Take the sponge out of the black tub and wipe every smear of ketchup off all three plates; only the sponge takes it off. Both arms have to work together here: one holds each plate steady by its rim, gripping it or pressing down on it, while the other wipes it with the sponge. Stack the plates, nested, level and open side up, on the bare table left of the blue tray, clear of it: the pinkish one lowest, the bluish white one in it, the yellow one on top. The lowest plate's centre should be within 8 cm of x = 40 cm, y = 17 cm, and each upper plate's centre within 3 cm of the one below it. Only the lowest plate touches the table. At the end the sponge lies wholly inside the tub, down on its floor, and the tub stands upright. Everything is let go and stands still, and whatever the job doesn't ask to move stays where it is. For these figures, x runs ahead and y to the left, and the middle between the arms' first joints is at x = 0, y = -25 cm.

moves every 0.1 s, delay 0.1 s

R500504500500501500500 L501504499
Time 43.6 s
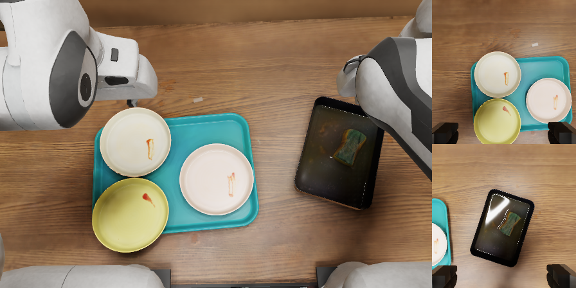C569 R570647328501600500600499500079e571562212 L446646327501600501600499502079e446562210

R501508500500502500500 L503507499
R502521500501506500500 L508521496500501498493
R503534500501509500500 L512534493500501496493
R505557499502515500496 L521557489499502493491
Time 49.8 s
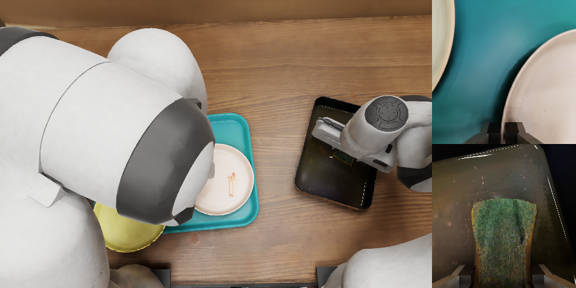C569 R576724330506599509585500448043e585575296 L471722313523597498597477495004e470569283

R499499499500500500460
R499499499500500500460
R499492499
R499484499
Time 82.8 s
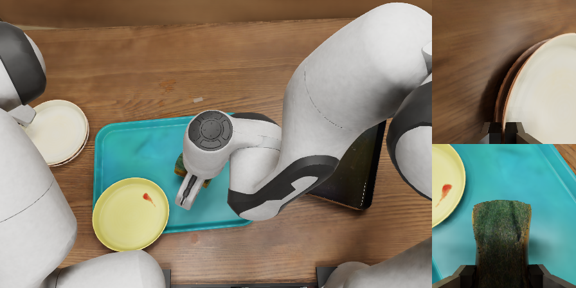C569 R484706313488599506543500590042e556569287 L366720352535593488588463470003e418590305

L499497499
L500496498
L501496497
L501496497
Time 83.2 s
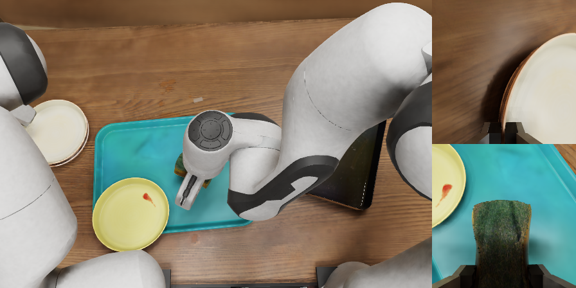C569 R484706313488599506543500590042e556569287 L365720352534593488588463470003e418591306

L502496498
L502497498
L503497498
L503497498
L503497499
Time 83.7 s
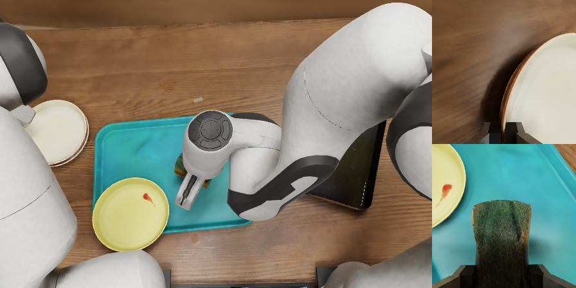C569 R484706313488599506543500590042e556569287 L365720352534593488588463470003e418591306

L502497499
L502497499
L502498499
L502498498
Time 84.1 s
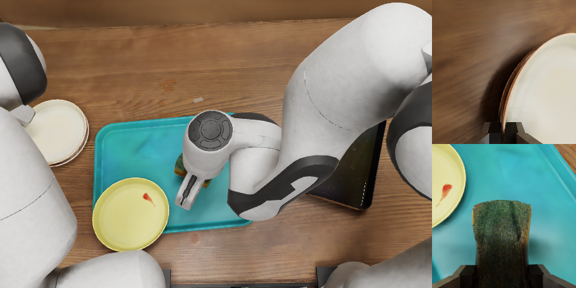C569 R484706313488599506543500590042e556569287 L365720352535593488588463470003e418591306

L502499498
L502500498
hold
hold
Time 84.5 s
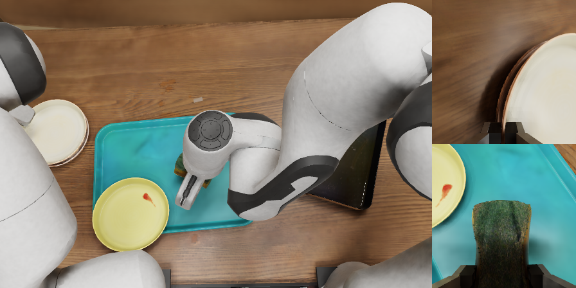C569 R484706313488599506543500590042e556569287 L365719352535593488588463470003e418590305

hold
hold
hold
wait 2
L499501500501500501526
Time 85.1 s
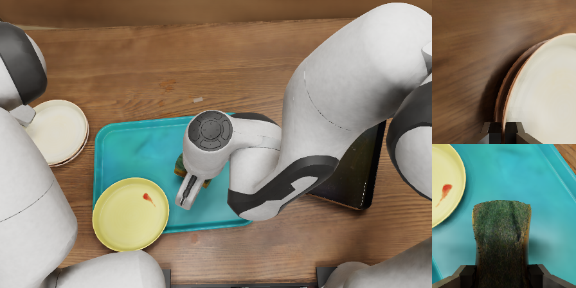C569 R484706313488599506543500590042e556569287 L366719351535593487588463470003e418590305

L499501501501500501526
L499501501501500501523
hold
hold
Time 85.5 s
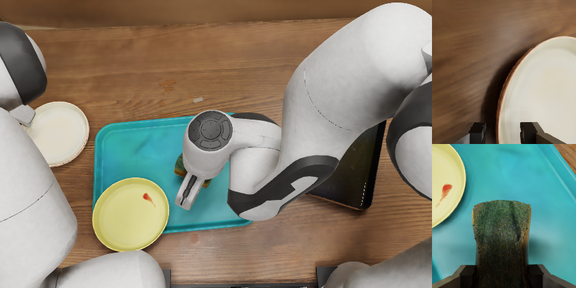C569 R484706313488599506543500590042e556569287 L365719351535593488588463470030e418590305

hold
hold
hold
hold
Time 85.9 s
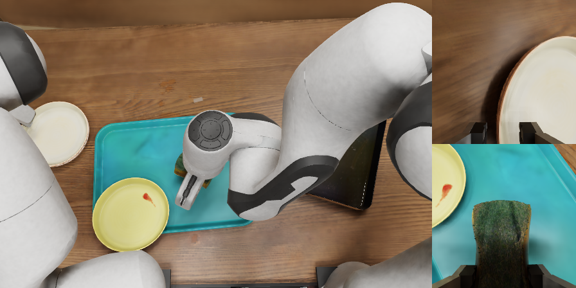C569 R484706313488599506543500590042e556569287 L365719352534593488588464470028e418590305

L497492501
L494484502
L491469501499499500500
L488456500
L505457479494495501500
L523463460491490502500
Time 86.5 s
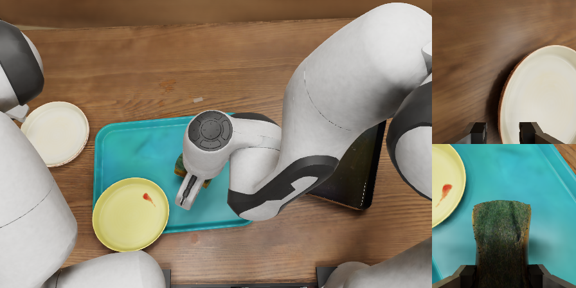C569 R484706313488599506543500590042e556569287 L363712353534594491589465470028e419586303

L544476440487486504500
L559486428486484504500
L565490424486483506500
L566491423486483507500
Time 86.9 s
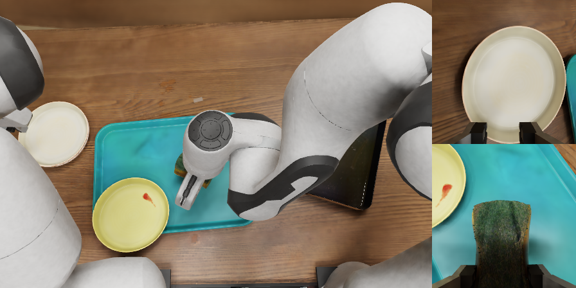C569 R484706313488599506543500590042e556569287 L373706338534593487592464485028e426575294

L564490424487483507500
L562488426488482507500
L560487428489482506500
L559486430490482506500
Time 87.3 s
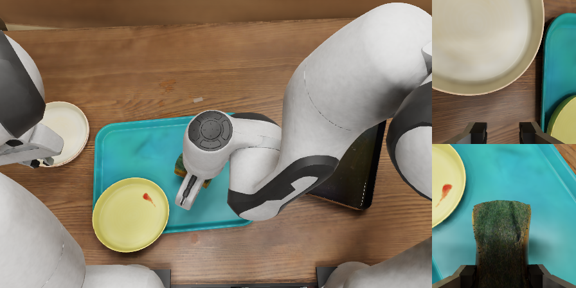C569 R484706313488599506543500590042e556569287 L392706316531593479595469505028e433565280

L558490433491482506500
L558493436492482506500
L548505450495485505500
L538516463498489505500
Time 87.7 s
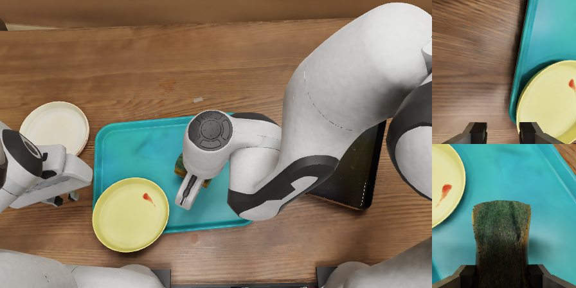C569 R484706313488599506543500590042e556569287 L411705294531591472594475524028e433558262

L520521478499493504500
L507522488498495504500
L496517497497499504500
L489512501496501505500
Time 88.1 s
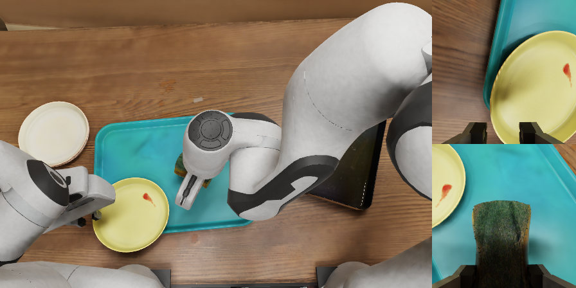C569 R484706313488599506543500590041e556569287 L422709285533591477591474532028e433557257

L487509502495502505500
L487506504496501504500
L488504506497501503500
L488504507498500503500
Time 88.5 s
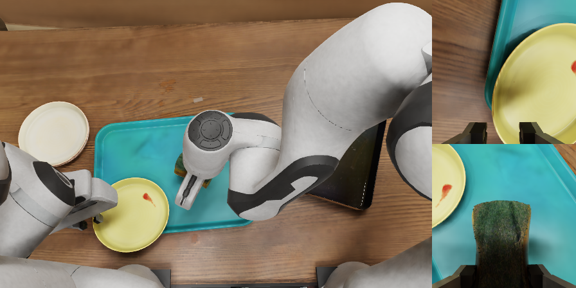C569 R484706313488599506543500590041e556569287 L422711284532592476592477531028e434557262

L488504507497500503500
L490503505497500502500
L493503502
L497501500
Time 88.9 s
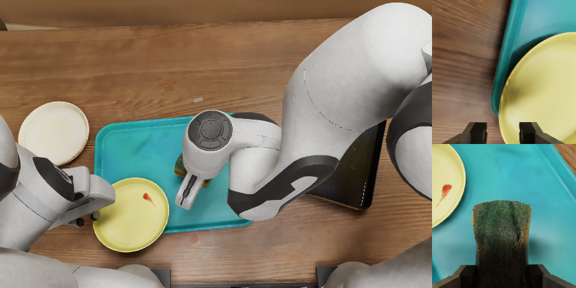C569 R484706313488599506543500590041e556569287 L419712286529592474593479531028e435558265

hold
L503498500
L504498500
L503497501
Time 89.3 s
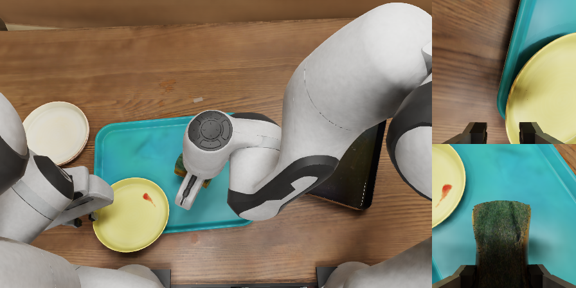C569 R484706313488599506543500590041e556569287 L418712285528592472593481531028e435559267

L503498501
L502498502
L502498502
L502498502
